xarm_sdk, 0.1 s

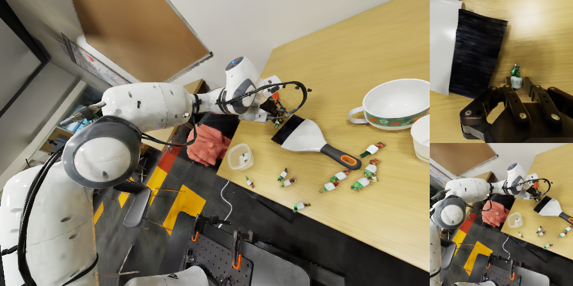R 693 -159 13, 0 1 -100, 36 93 1, 31. Camera 270 -430 563, 38 71 -59, 26 -70 -67
arm.set_servo_cartesian([692.9, -158.9, 13.1, 179.6, -0.2, 158.7])
arm.set_gripper_position(296)

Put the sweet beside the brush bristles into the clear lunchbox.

arm.set_servo_cartesian([691.1, -159.7, 6.0, 180.0, -0.1, 160.1])
arm.set_gripper_position(262)
